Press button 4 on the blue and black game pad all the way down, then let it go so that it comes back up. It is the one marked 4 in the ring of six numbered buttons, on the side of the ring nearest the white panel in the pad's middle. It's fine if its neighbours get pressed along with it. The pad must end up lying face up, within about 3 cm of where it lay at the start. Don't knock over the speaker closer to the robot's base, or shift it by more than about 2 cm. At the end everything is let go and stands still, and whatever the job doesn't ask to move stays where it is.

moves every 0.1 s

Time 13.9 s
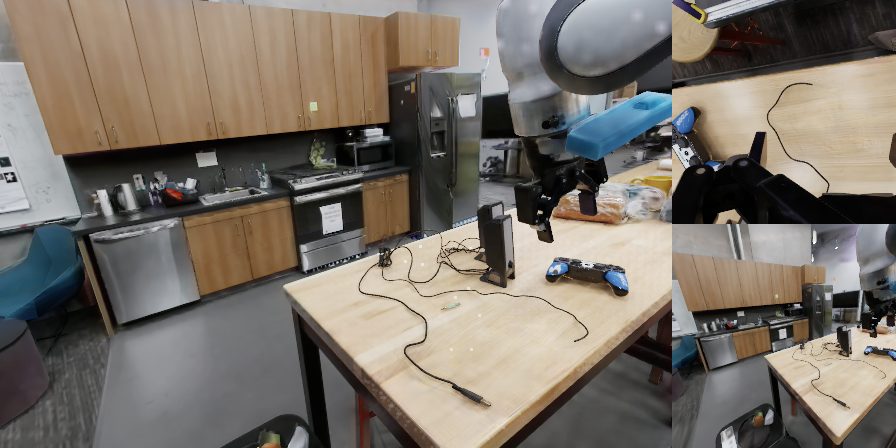C517 R587548371530595505411530467088e643473276

R510502508500504501460
R520503517500509502460
R530505526500513503460
R537507533501516504460
R538508535501516504460
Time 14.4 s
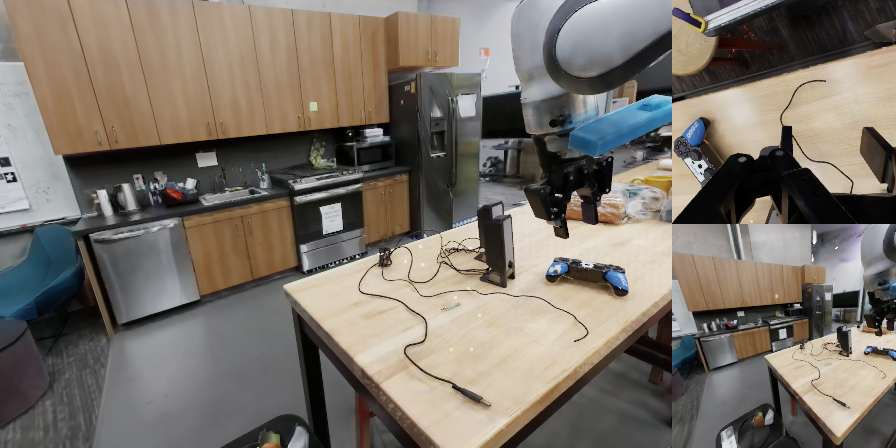C517 R594549377527596501406526477049e641472276

R538509535501516503460
R538509535501516503460
R537510535501516503466
R538510535500517503476
R538511535500517502486
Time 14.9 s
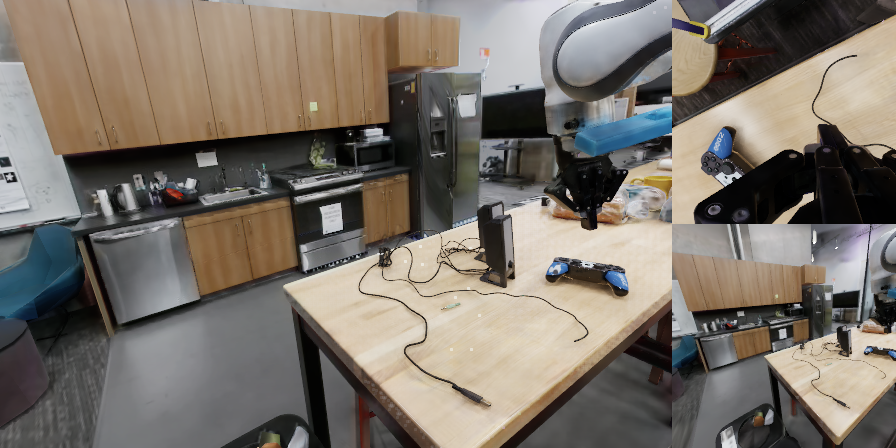C517 R608553389520598496402520496002e636469280

R537510535500517502500
R537510537500517502500
R537510538500518502500
R537510538500517502500
R538511538500517502500
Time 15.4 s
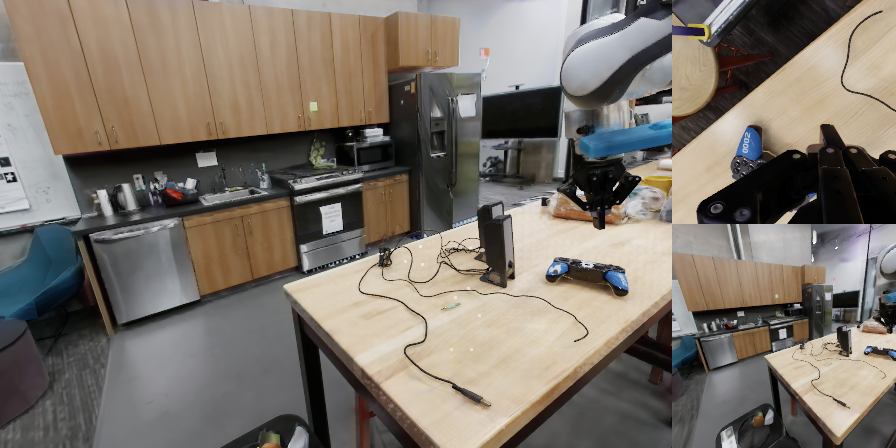C517 R621557400513599493402514516000e632465289

R538513538500517502500
R538513537499517502500
R538516537499518502500
R537517537499518502500
R535519537499518502500
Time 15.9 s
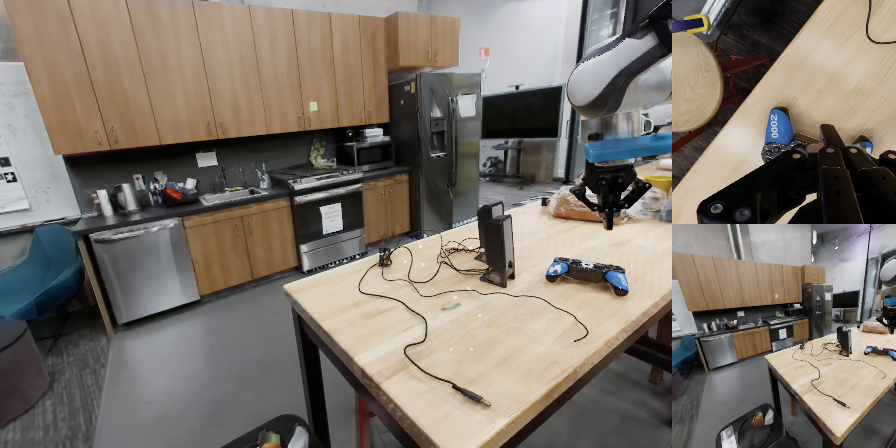C517 R634563411508599491407511536000e630461302

R533522536499518503500
R530523534499517504500
R526522531499516504500
R522518527499513503500
R517516523500512503500
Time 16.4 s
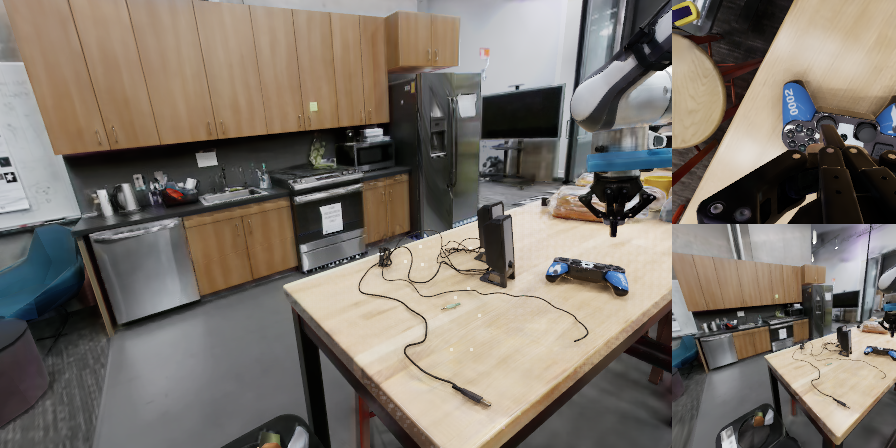C517 R644571420502599489414508551000e629459316

R512514519500510502500
R509512516500509502500
R508510513500508502500
R507509512501507502500
R507507511501506501500
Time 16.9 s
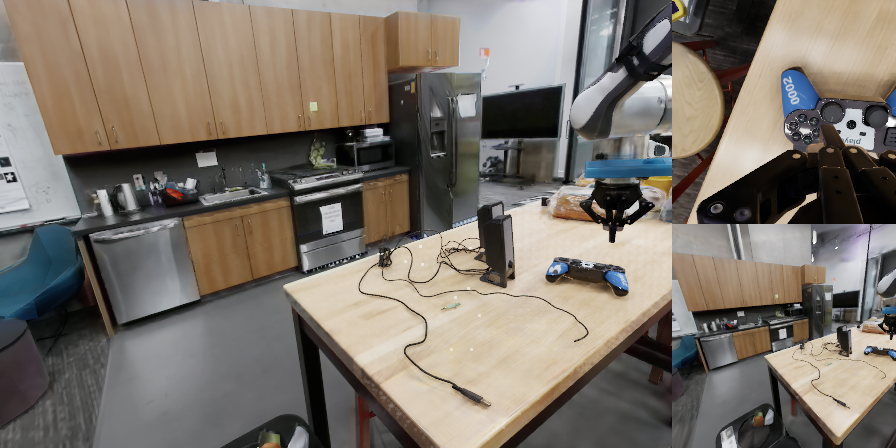C517 R647576423499599489419506558000e629460323

R506507510501505501500
R505507509500505501500
R505507509500506502500
R504505508500505501500
R504503508501504501500
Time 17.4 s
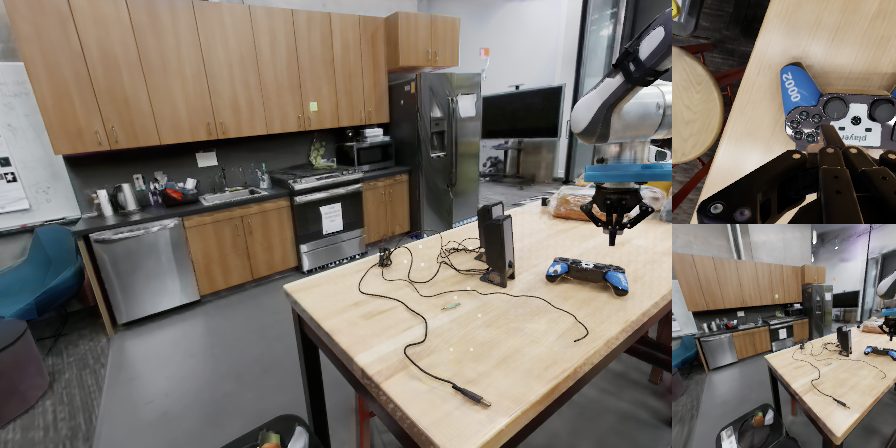C517 R648578424498599488420506560000e629460326

R502501507501503501500
R502500506501503501500
R502499506
R502499506
R502500505
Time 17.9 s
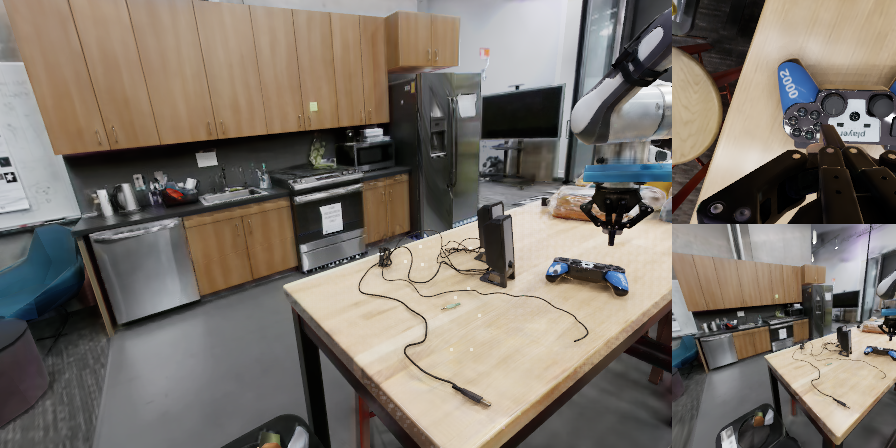C517 R649578425497599489421505562000e629460327

R501500503
hold
hold
hold
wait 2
R503512503
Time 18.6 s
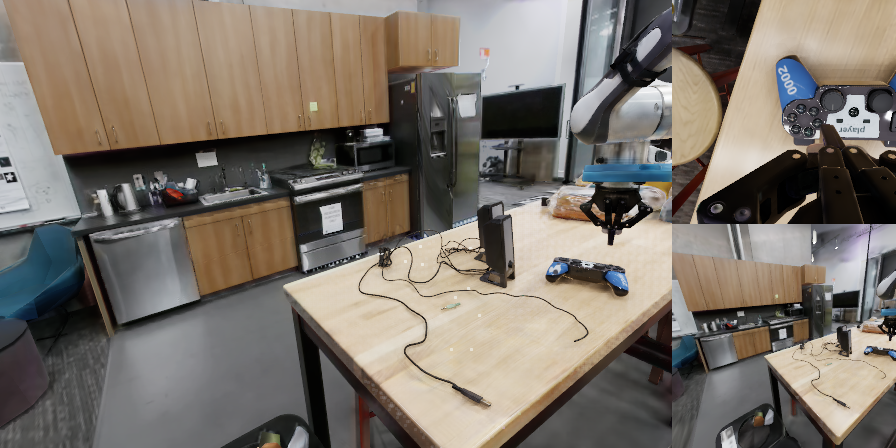C517 R649578426497599489422505563000e629460328

R506521506
R508528507
R507524504
R504522502
R502518500
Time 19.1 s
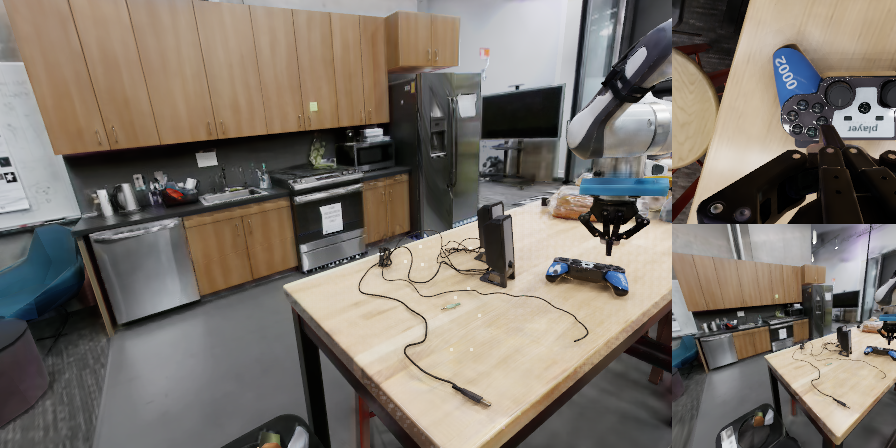C517 R651586428498599489424505564000e629461334

R500516499
R500512498500497501500
R499511497500497501500
R499511496500496501500
R499511496501496501500
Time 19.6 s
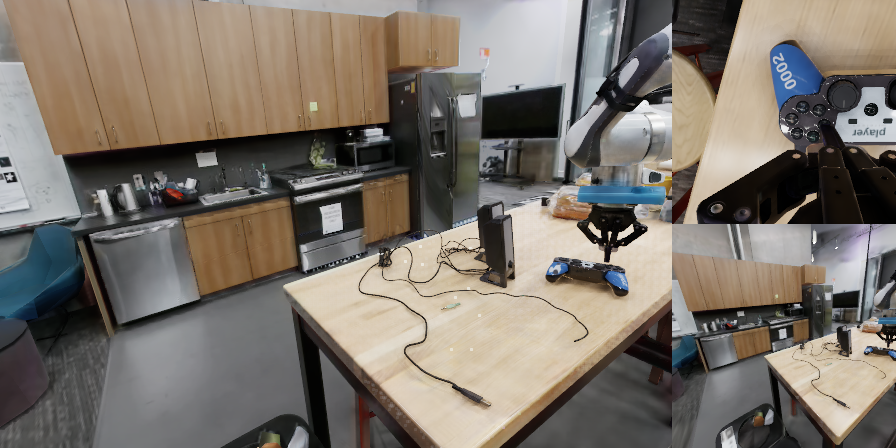C517 R651590429498599489424506565000e629462337

R498511496501496501500
R498512496500497501500
R498509496500497501500
R498507496500496501500
R498505496500496501500
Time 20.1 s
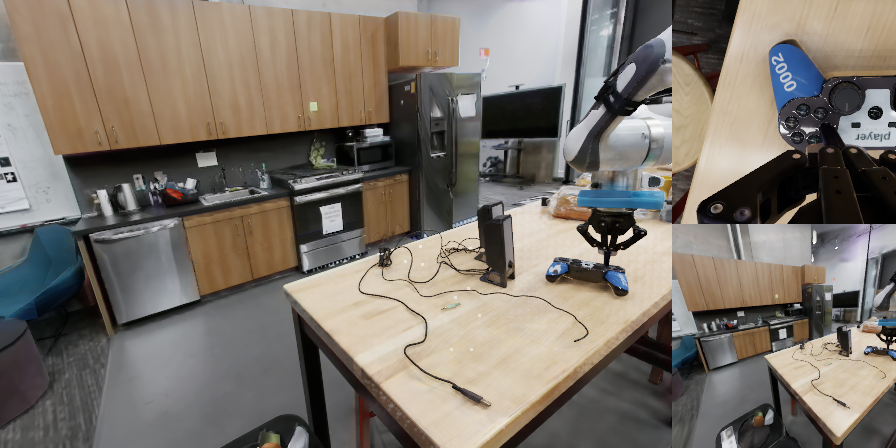C517 R651592429498599489424506565000e628462338

R498505496500496501500
R498505496500496501500
R498505496500496501500
R498505496
R498505496
R498505495
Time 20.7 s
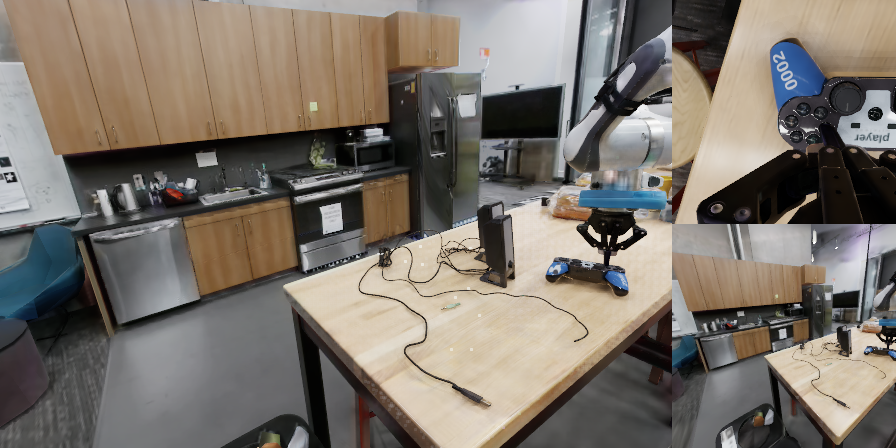C517 R651592429498599489422505562000e628462338

R498505495
R498505495
R498505495
R498505495
R498505495
R499490496
R500475497
R500453497
R500432497
R500421490500500500540
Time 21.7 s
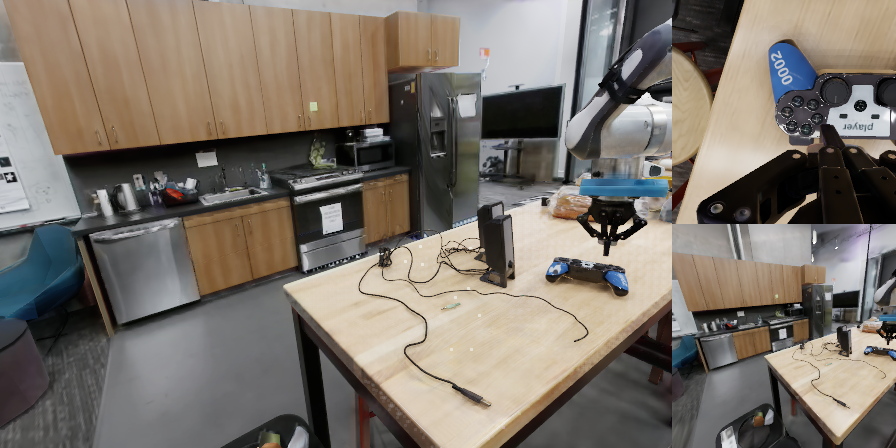C517 R650584430496599489422503562002e629461334

R500419483500500499540
R501433474499501498540
R501447468499501497540
R503466473498502497540
R503480479498502496540
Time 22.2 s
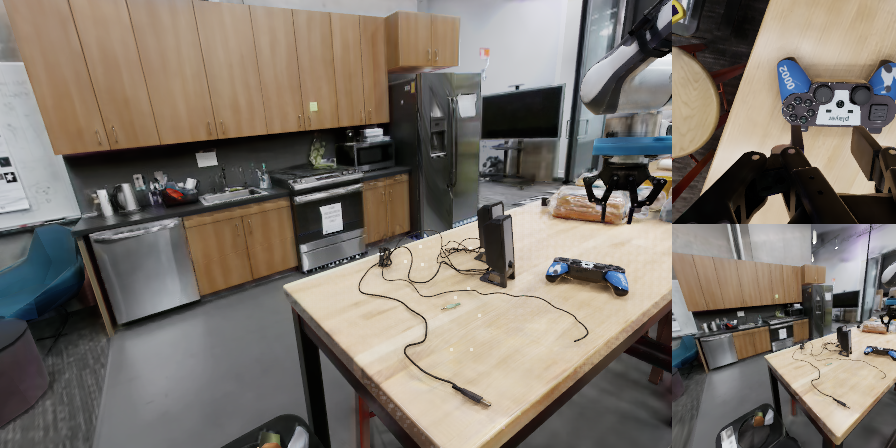C517 R649565425494599491421501561046e630459320

R504489484497503496540
R504492487497503496537
R504492489497502496528
R505491490497502496519
R504491492498502497509
